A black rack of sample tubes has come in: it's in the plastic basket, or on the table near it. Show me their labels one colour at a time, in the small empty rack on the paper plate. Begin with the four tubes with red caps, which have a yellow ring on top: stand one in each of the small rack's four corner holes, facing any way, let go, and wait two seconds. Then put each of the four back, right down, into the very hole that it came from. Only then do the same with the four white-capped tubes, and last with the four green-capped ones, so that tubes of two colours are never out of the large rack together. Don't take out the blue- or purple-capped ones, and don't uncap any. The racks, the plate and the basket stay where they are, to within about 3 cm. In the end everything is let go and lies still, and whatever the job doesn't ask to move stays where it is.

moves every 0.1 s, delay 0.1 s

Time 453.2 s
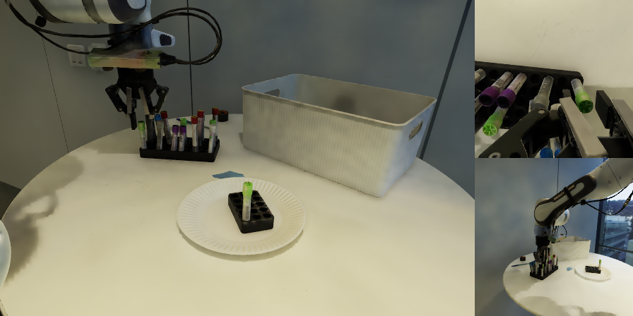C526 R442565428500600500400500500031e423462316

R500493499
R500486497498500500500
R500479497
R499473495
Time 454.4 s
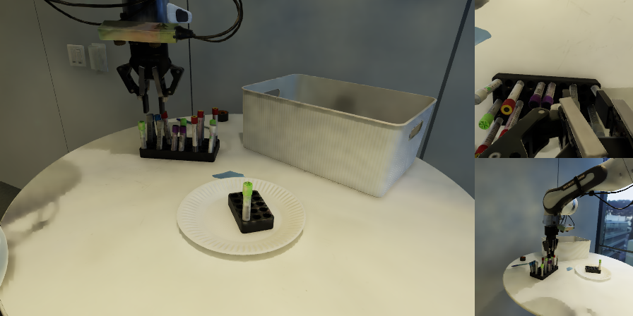C526 R454552418499600500400499505031e423460305

R520495456498503499500
R520495456498503499500
R522496455499504499500
R526497452499505499500
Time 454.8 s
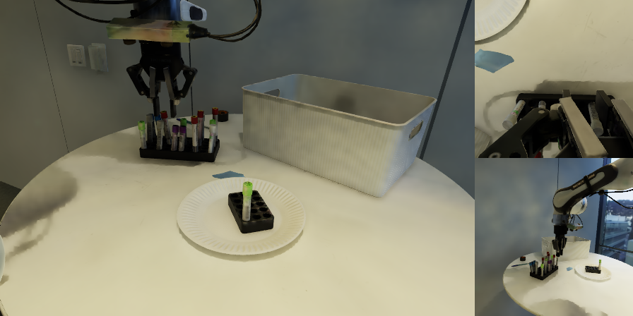C526 R462550409499600499400500509031e423460298

R530497448499505499500
R530498447499505499500
R529498447500505499500
R528499448500505499500
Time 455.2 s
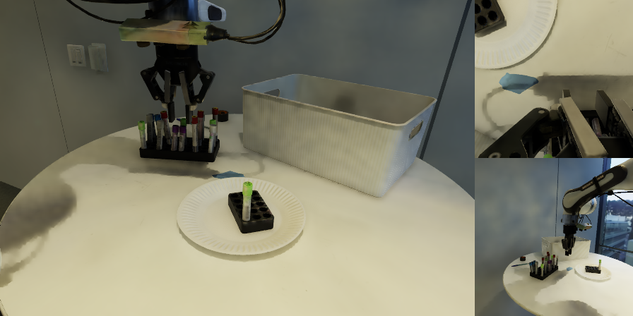C526 R471550399500600500401500514031e422460292

R528499449500505499500
R527499449500505500500
R527500450499505500500
R527500450499505500500
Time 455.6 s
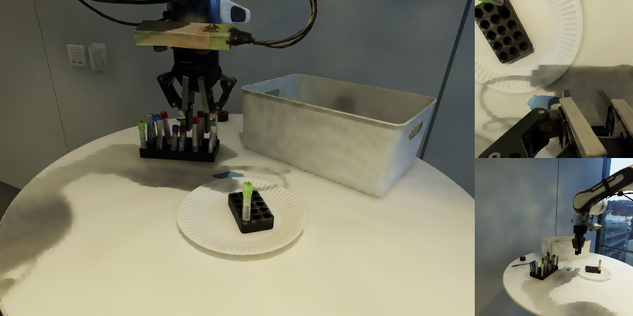C526 R481550388500600501402500519031e420461286

R527500450499505499500
R517499461499503500500
R516500461499503500500
R517501460499503500500
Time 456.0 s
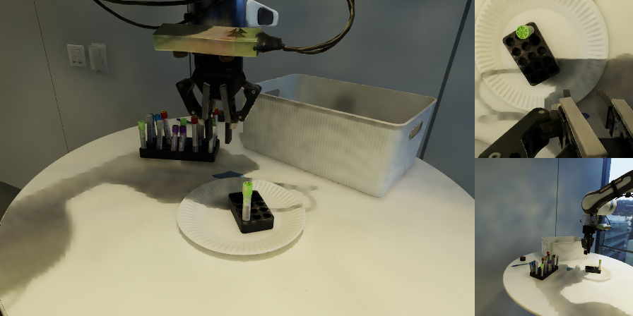C526 R491550376500600501403500525031e419461281

R521502457498504500500
R516502463498503500500
R513504466
R510505469499502500500
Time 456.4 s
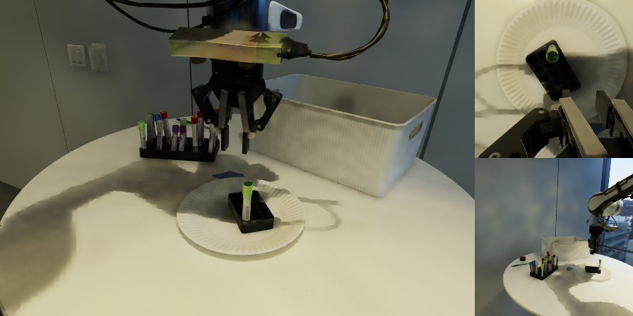C526 R498551368500600501404500528031e418462280

R509506471
R508506473
R507505477
R503507482
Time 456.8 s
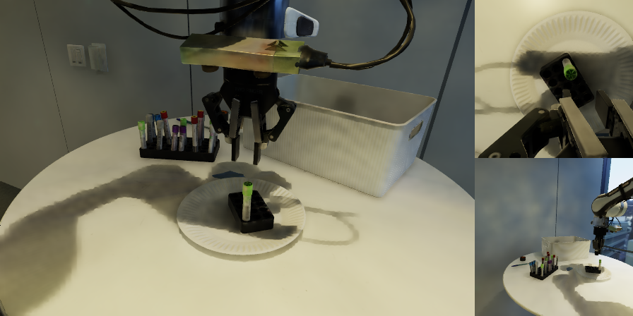C526 R501552362499600500404499529031e418462279

R501508487
R499510490
R499511491
R499511492500501498500
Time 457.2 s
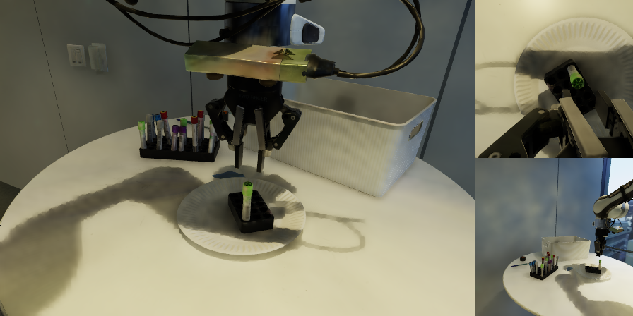C526 R502554360499600500404499529031e418462279

R500511492
R500508492
R500505493
R500503493
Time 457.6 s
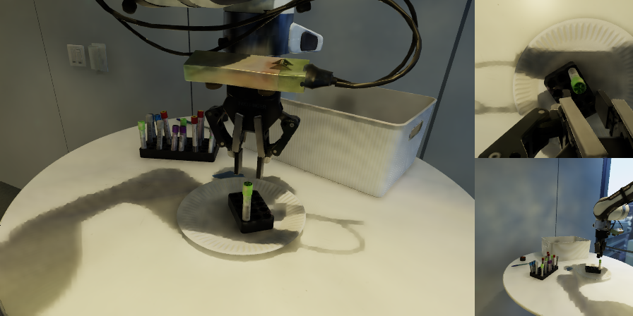C526 R502556360499600500404499529031e418462279

R500502494
R500502494
R500502493
R499502494
R498501496
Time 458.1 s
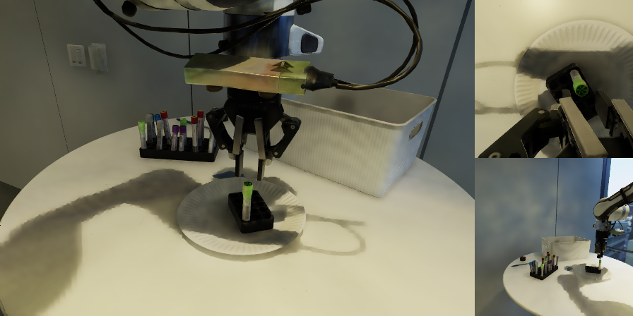C526 R502557359500600499404500529031e418462278

R498499498
R498499499
hold
hold
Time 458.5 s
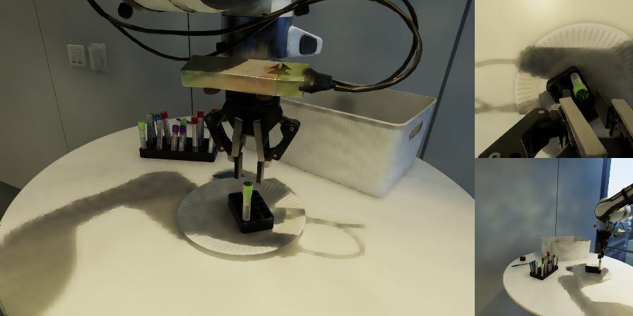C526 R502557358501600500405501530031e417462277

hold
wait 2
R501504501
R500508501
R500514501
